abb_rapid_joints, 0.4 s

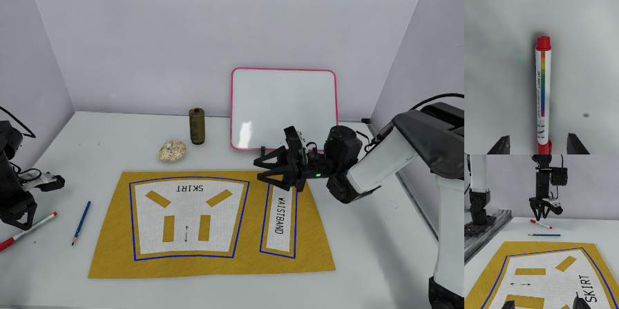R joints 23 117 46 72 -71 1, 312 -95 156, -7 100 0, 100 7 0, 40. L joints 11 98 58 -53 -3 52, 269 463 43, -4 4 -100, -67 -75 0, 43. Camera -178 16 620, 76 -6 -65, -5 -100 4
T_ROB_R: MoveAbsJ [23.1,117.2,46.5,71.8,-70.9,0.9], vmax, fine, tool0;
T_ROB_R: g_MoveTo 40.1;
T_ROB_L: MoveAbsJ [10.9,97.8,58.5,-52.5,-2.8,52.2], vmax, fine, tool0;
T_ROB_L: g_MoveTo 43.0;

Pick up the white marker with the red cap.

T_ROB_R: g_MoveTo 40.0;
T_ROB_L: MoveAbsJ [9.7,101.1,56.0,-48.0,-4.7,50.9], vmax, fine, tool0;
T_ROB_L: g_MoveTo 43.7;
